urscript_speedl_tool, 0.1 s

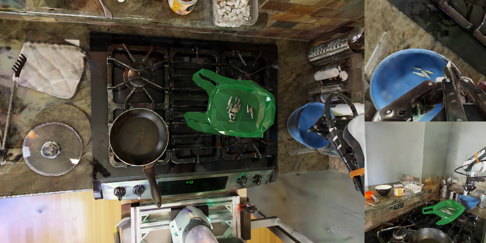R 623 591 -38, 2 100 -1, -60 2 80, 5. Camera 770, 21 98 -1, 98 -21 0

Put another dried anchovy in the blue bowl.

speedl(in_tool([-0.086, -0.100, 0.058, -0.02, -0.03, -0.18]), a=5)
rq_move(255)
